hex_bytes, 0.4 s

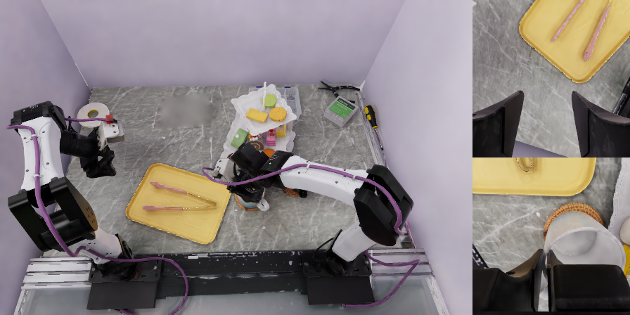R 42 855 382, -41 90 12, 28 0 96, 8. L -343 742 437, 57 79 23, 37 0 -93, 60. Camera 941, 1 85 53, 100 -2 0

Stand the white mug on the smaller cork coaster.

80580580880280A7FD9A3800800800800800800565
